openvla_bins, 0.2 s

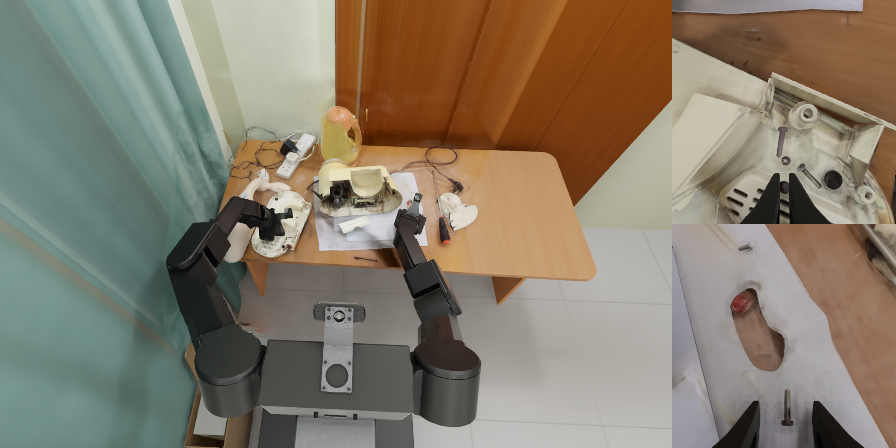R 285 -23 1409, 27 -17 95, 92 32 -21, 29. L -193 33 1335, 46 40 79, 15 84 -52, 5. Camera 1194, 0 -54 -84

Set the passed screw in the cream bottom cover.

128 128 129 128 128 128 76 128 130 130 128 128 128 1
